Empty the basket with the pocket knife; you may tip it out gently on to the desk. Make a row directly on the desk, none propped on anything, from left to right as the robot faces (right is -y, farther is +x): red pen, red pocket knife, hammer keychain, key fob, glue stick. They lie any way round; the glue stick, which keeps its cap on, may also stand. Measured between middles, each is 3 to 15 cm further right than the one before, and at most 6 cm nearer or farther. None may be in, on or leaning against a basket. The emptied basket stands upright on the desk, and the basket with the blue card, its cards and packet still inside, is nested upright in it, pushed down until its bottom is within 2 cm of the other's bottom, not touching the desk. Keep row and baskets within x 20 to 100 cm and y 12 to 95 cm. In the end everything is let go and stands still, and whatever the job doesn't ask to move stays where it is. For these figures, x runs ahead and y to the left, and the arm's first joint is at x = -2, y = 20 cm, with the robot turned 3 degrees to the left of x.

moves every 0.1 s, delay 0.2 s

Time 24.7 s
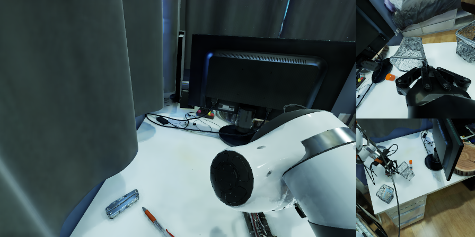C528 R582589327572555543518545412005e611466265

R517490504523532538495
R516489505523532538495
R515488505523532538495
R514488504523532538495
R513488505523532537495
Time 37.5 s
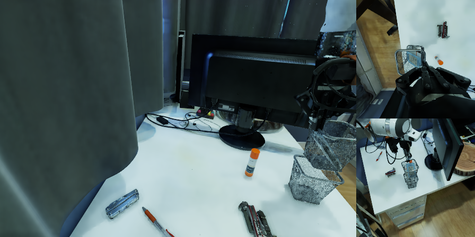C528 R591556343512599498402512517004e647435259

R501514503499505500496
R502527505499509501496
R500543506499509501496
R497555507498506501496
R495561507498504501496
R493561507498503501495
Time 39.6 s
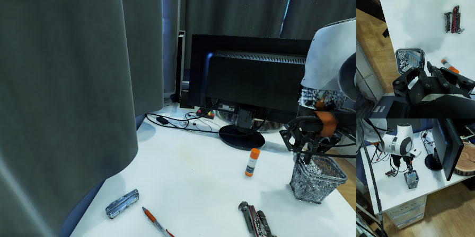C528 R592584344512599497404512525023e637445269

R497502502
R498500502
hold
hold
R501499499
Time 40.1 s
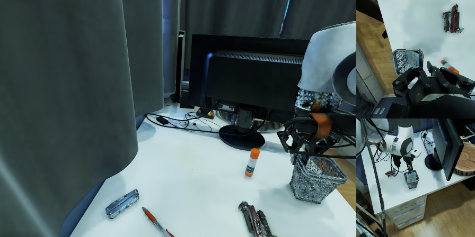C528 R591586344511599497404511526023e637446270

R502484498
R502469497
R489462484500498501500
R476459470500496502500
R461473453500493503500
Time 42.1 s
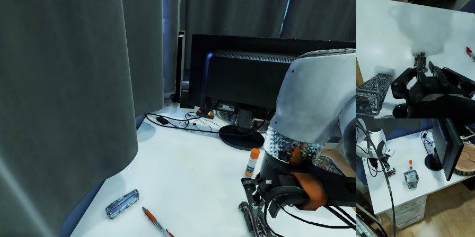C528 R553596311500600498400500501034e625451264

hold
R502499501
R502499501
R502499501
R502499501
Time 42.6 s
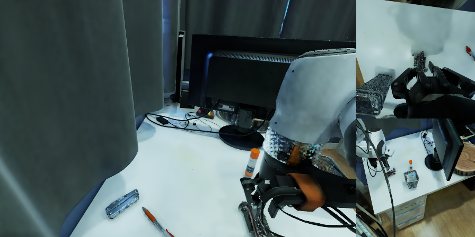C528 R553595311500600499400500503034e625451264

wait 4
R499509495500501500500
R498520491500502500500
R497529490
R497537491500502500500
R497539496
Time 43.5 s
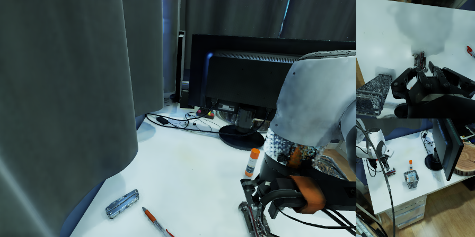C528 R553597310500600500400500503034e624451264

R498538500
R499529501
R499520502
R497512502
R496507503
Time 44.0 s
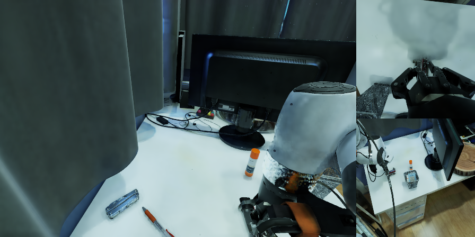C528 R554607307500600500400500505034e620456265

R495505503
R496505503
R496505502500500500466
R496506502500500500466
R496506502500500500470
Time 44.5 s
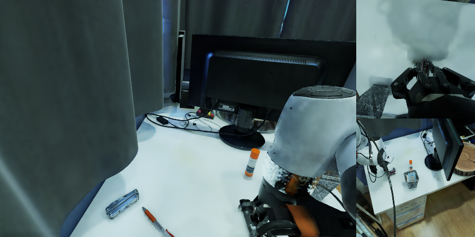C528 R554608308500600500400500505032e619457266

R497506502500500500481
R498505501500500500485
R500505501500500500485
R500505500500500500485
R500505500
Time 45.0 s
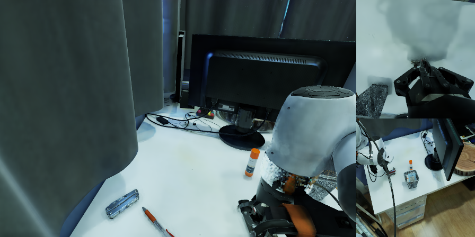C528 R553608308500600500400500505015e619457266

R500505500
R500505500
R500505500
R500491500
R501476500
R501462500
R501448499
R504451497
R507460495
R510473493
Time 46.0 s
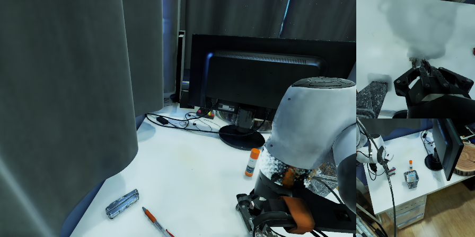C528 R551603310498600501400498505015e620456265

R512483491498500497490
R513487491498500497490
R510487493
R506488495
R503491497
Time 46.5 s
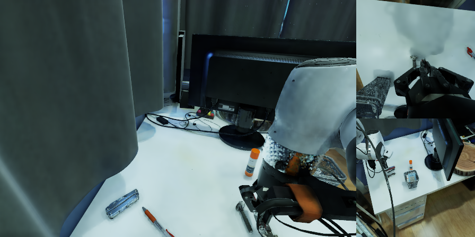C528 R552598309500600500400500505015e623452263

R501496499
R499500500
R498503500
R498504500
R498503501
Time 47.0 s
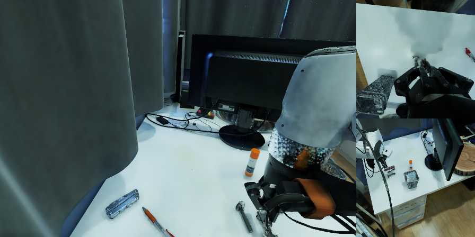C528 R553594308501600500400501505015e625449262

R497503501
R497503501
R497503501
R497503501
R497503501
R497502501
R496501502
R496500502
R497500501
hold
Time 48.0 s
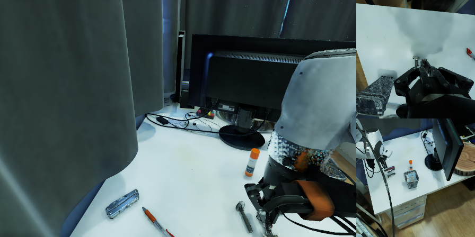C528 R553595308501600500400501505015e625449262

hold
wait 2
R485500503500493501490
R470501506500486501490
R448502512500475500490
R434504517500467499490
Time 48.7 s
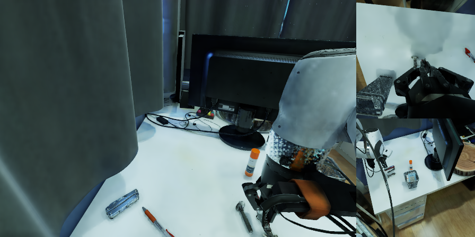C528 R551595308500600500400500503015e623451262

R424506521500462498490
R420508524500460498490
R429520524500464499490
R439531524500469499490
R460541520500478499490
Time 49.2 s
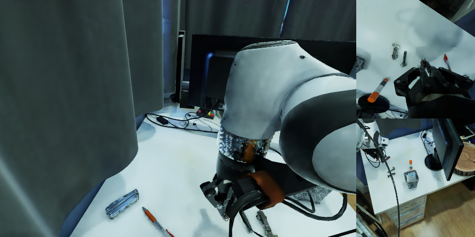C528 R527594312499600500406499465015e615462267

R477545517501486499490
R489536513501492499490
R494523510501494499490
R495509508501495499490
R497503507501496499490
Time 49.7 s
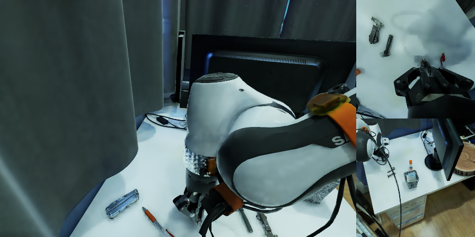C528 R515607316499600499415499447015e607480271

R500503505501496499490
R502504504501496499490
R502504504501496498517
R502504504501496498517
R502504504501496498517
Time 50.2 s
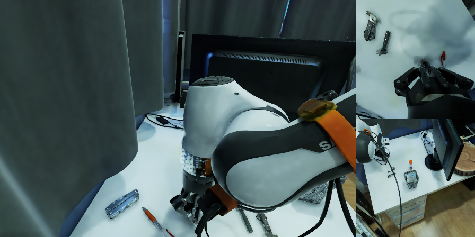C528 R514608317499600499416498447015e607483272

R503503504501496498508
R502501503501497499500
R501499502
R501498501
R501498501
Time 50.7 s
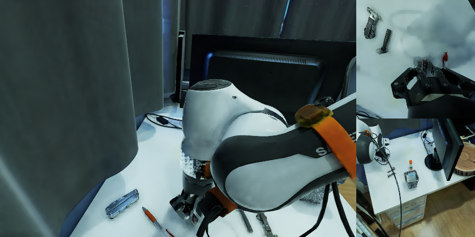C528 R514610318500600500417500444032e606484272

R501498500
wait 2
R502482500
R504464500499501500500
R527456501500512500500
R550453501500523500500
R578468500499535499500
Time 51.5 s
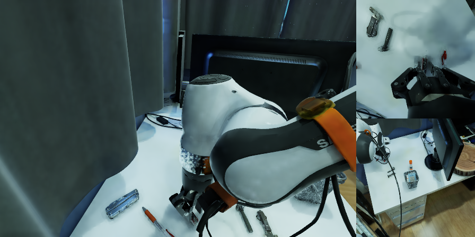C528 R513606319499600500417500444032e608481272

R597484499499543500500
R597495498500543500500
R591500496501540501500
R563498493502528501500
R538494492502518502500
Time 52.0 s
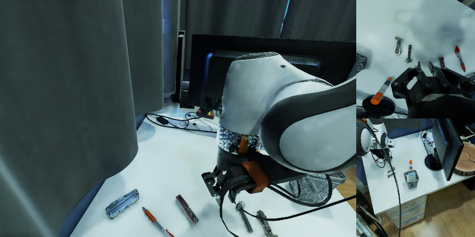C528 R537599321502600499402501480032e616465271

R518492492502511503500
R509492494502508503500
R506493496502506503500
R505494497501506503500
R505495498501504502500
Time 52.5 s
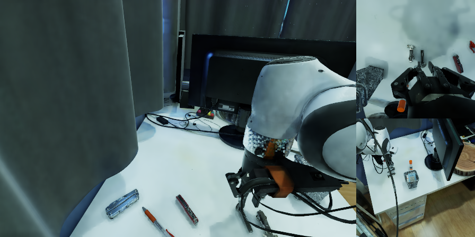C528 R548599320502600499400502495032e621458269

R505497499
R503498500
hold
hold
R499502501
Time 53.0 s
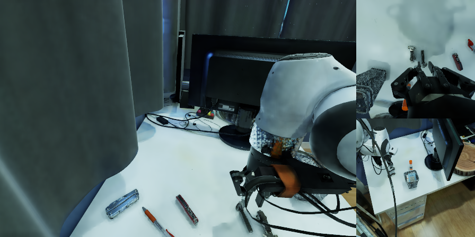C528 R550598319500600500400500500032e622456268

R499502501
R499502501
R499502501
R499502501
R499502501
R499502501
R499502501
R497512498500494500500
R495523495500489499500
R494531495500487500500
R492536495500487500500
R492535499500490500500
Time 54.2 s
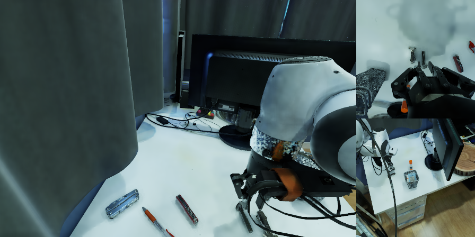C528 R550600318500600500400500496032e621457268

R492532502500493500500
R494523502500495500500
R495515502500496500500
R495507502501497500500
R495503502501497501500
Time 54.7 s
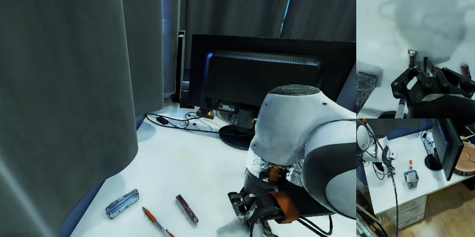C528 R550611316501600499401501489032e617463270

R495501502501497501500
R496501502501497500500
R497501501
R497501501
R497501501500498500468
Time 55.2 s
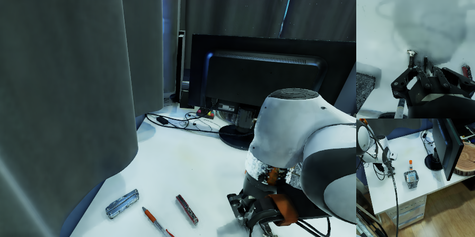C528 R549612316500600500401500488032e617464271

R497501501500499500468
R498501501499499500472
R498501500499499500483
R500501500499500500490
R501501500499500500491
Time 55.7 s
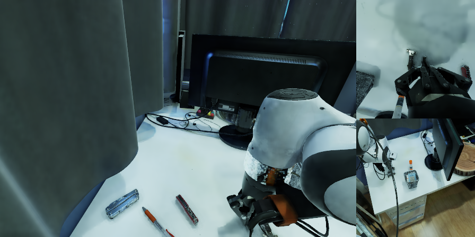C528 R549612317500600501401500486009e617464271

R502501500499500500491
R502501500
R502501500
R502501500
R501501499
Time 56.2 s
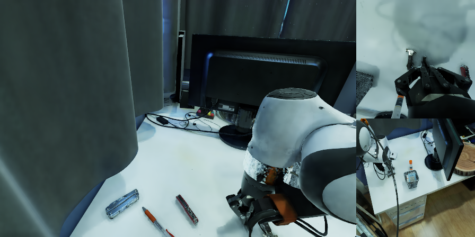C528 R548612317500600500401500486009e617464271

R501487499
R501472499
R501458499
R502445498
R503451497
R505464495
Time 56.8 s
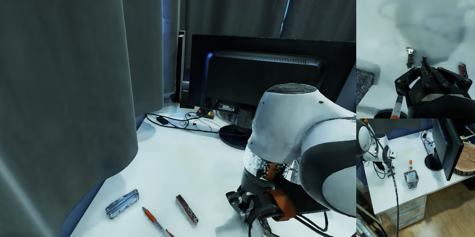C528 R548609318500600500401500486009e618463271

R508478493
R509488492
R509492492
R508491493
R506490494
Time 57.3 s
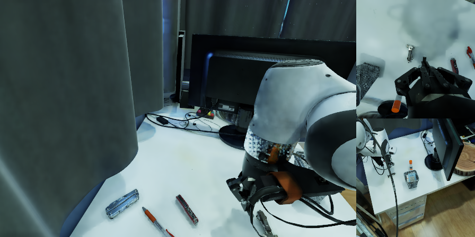C528 R547600318500600500401500486009e621458269

R504490496
R502492497
R501496498
hold
R499503500
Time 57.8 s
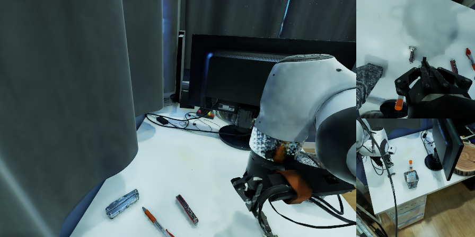C528 R549598317500600500401500486009e622455268

R498504501
R498503501
R498503502
R498503502
R498503502
R498503502
R498503502
R497502502
R497501502
R497501502
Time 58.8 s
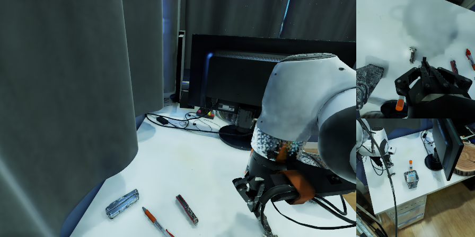C528 R549598316500600500401500486009e623455267

R498500502
hold
hold
hold
hold
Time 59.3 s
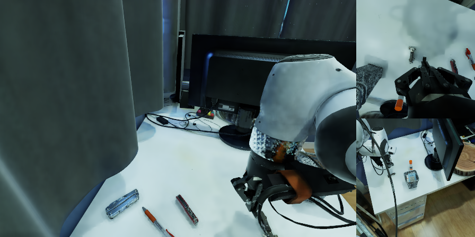C528 R549598317500600500401500486009e622456268

hold
R499500515500493500491
R497501530500485500491
R495502553500475500491
R493504570500469499491
R492516570500469499491
R491528563501472500491
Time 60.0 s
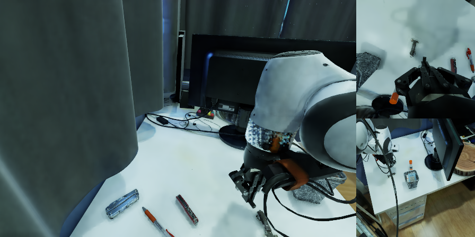C528 R548597325500600500405499470009e622458271

R490539540500481500491
R490545521500488500491
R490537508500494499491
R491525503501496500491
R491511503502498500491
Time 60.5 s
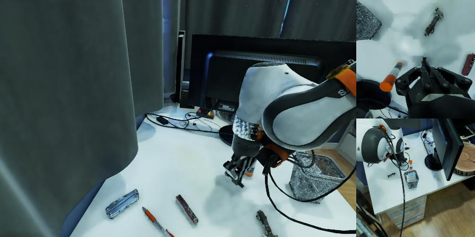C528 R549607343500600499416499446009e622471282

R493502504503498500491
R494499504503499500491
R496500502
R497501502502499500517
R498501502502499500517
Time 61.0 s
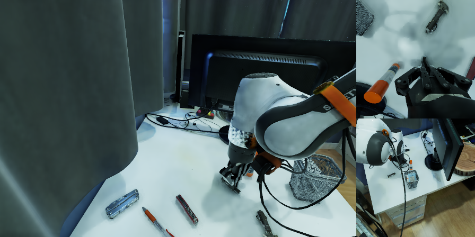C528 R547612344500600498417499444009e620476284

R497501502502499500516
R497501501501500500507
R498501500
R498501500
R499500500
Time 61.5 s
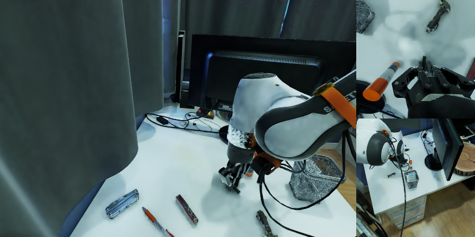C528 R547612344501600499418500443026e620476284

R500500501
hold
hold
hold
R500485500
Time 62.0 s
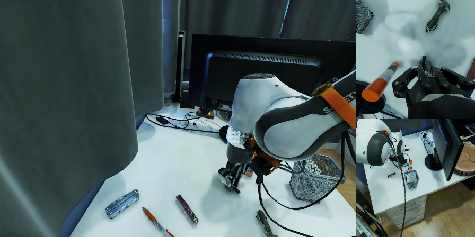C528 R547612344501600500418500443026e620476284

R501470499
R510457483500511500505
R520448466500520500505
R535458442499532499512
R546471425498540499509
R550483424499540499511
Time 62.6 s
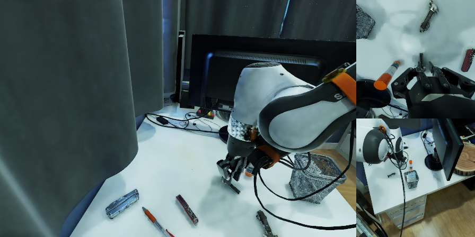C528 R546604343499600501411500454033e621470281

R551490431499538499505
R541490453499526499500
R531489473500515500500
R522489488500508500500
R517490495500505500500
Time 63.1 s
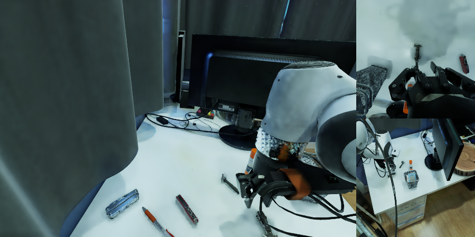C528 R555601320500600500400500494046e623456270

R514492496499503500500
R511493496
R509493496
R506494496
R503496497
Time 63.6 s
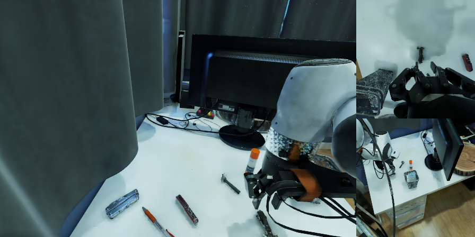C528 R559599319500600500400500500046e625453268

hold
hold
R499502502
R499503502
R499503502
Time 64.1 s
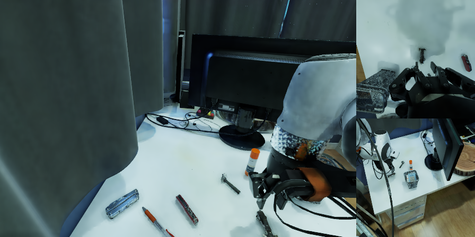C528 R560598318500600500400500500046e626451266

R498503501
R498503501
R498503501
R498503501
R498503501
R497512496
R496522491500499500500
R495530489
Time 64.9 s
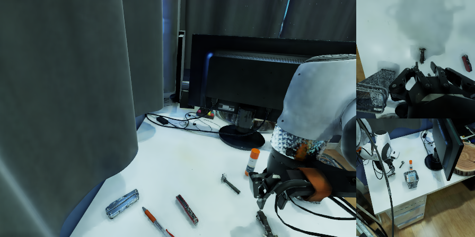C528 R560598318500600500400500499046e626451267

R495534488
R496533492
R496530497
R497521500
R498513500
